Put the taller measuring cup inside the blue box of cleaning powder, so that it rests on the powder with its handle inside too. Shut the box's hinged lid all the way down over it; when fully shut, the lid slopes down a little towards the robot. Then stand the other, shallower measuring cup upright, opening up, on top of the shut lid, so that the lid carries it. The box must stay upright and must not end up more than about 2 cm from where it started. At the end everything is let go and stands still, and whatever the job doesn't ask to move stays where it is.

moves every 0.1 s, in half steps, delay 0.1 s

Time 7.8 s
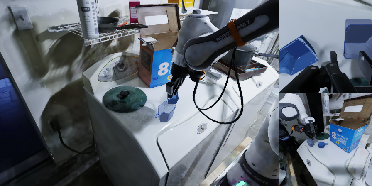C535 R537613401491599507436500423036e616493321

R489542495
R490534497
R490528499
R490526499
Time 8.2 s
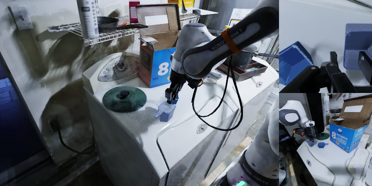C535 R537618401492599508436500423036e613492323

R492524499
R492524499
R492524499
R492524499
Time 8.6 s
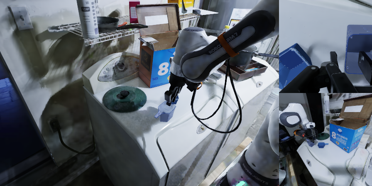C535 R537621401492599508436501423036e611492325

R492518497
R492512497
R492506497
R494504497
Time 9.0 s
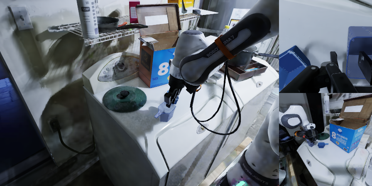C535 R536623401492599508436501423036e610492326

R494502497
R494502499
R496502500
hold
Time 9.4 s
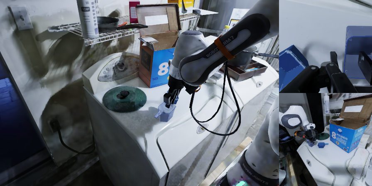C535 R536623400492599508436501423036e610492326

hold
hold
hold
hold
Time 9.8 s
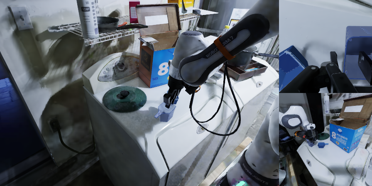C535 R536623400492599508436501423036e610492327

hold
R500498502500500500464
R500498502500500500464
R500498502500500500467
R498498502500500500476
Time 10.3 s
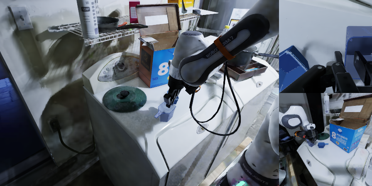C535 R536623400492599508436501423010e610492327

R500498500500500500486
R500500500500500500495
hold
hold
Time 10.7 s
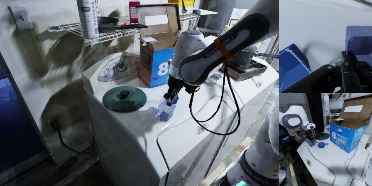C535 R535623401492599508436501423004e610492326

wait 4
R506472497
R510442495498500498496
R512404503498502498496
R515374511498504498496
R516362535500508500500
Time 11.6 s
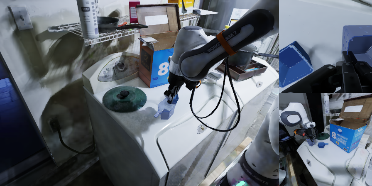C535 R536613402493599507435500424003e614492323

R518360558502512502500
R520368580504514502500
R520378594504516502498
R516384601502518500498
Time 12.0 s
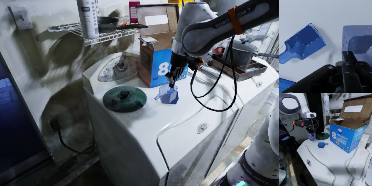C535 R537595413491599510430500428003e618493320

R515386603502518500498
R511390607502516500498
R507392610502516498498
R505394610500516498498
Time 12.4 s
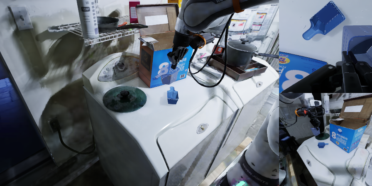C535 R540578428490599514424501435003e615493323

R501394610500516498498
R499394609500518500498
R497394609498518500498
R494400601498516502498
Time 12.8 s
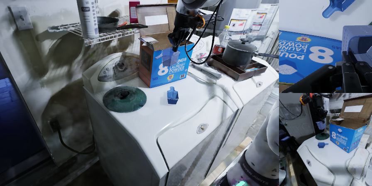C535 R542565442492598517419503441003e610492328

R492404595496514502498
R488434564496510502498
R486462536494504503498
R483484514494500503498
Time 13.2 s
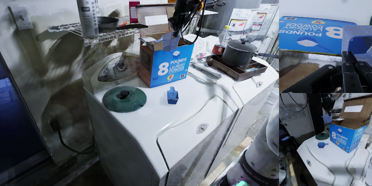C535 R542554454493598519416504447003e604492334

R486492501494500503498
R487492495494498503498
R489490493494498503498
R491490495
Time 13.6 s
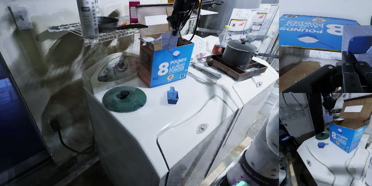C535 R541554454492598518415503447003e603492336

R494494499
R496498500
hold
hold
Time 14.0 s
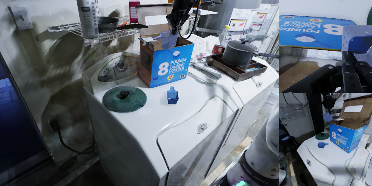C535 R541553454492598517416502446003e602492336

hold
hold
hold
hold
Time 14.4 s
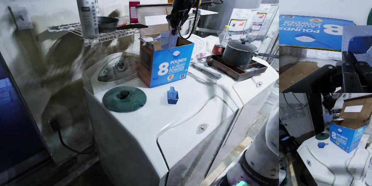C535 R541554454492598517416502446003e602492337

R511498527500506502498
R522500554498510502498
R522500556498510502498
R527504572498510500498
R528504580498510500498
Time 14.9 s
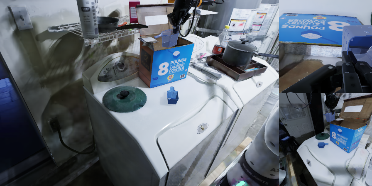C535 R544553462491598516413501450003e599493341

R529502587498512500498
R532502597498514500498
R532500601498514500498
R532500601498514498498
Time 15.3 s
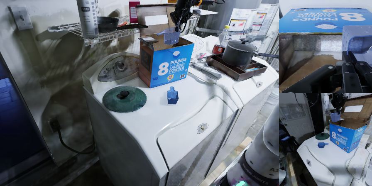C535 R550554474491598516410499456003e594496349

R533504603498514498498
R531506603498514498498
R531508603498514498498
R528528594498512496498
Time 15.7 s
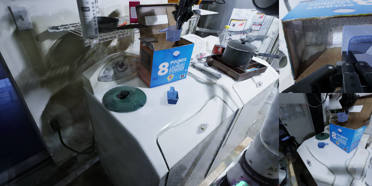C535 R554555486491598515408497461003e589501359

R525548586495512494498
R519558572495510494498
R509572551495506494498
R503580534497504494498
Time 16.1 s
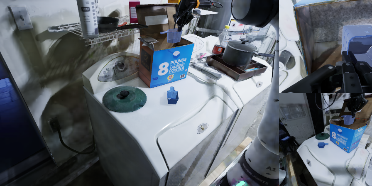C535 R558565496493599511406497466003e585508370

R498584518497502494498
R489584511
R482588504
R478590496
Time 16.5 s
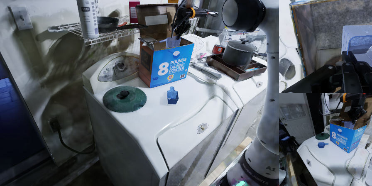C535 R557577498495600509406498466003e583511373

R473592489
R472592485
R474582483
R480578484
